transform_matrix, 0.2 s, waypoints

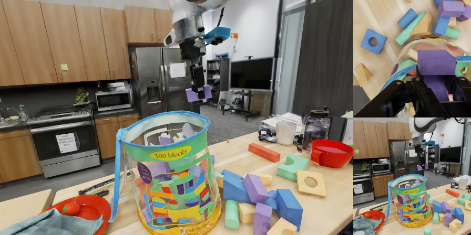R 506 196 362, -9 -13 -99, -81 59 -1, 32. Camera 113 556 437, 80 -53 -27, -57 -82 -7
matrix: -0.587 -0.805 -0.086 0.506 -0.794 0.593 -0.132 0.196 0.158 -0.009 -0.987 0.362; gripper: 0.032

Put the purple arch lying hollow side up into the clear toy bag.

matrix: -0.535 -0.839 -0.097 0.519 -0.825 0.544 -0.153 0.236 0.181 -0.002 -0.983 0.336; gripper: 0.000
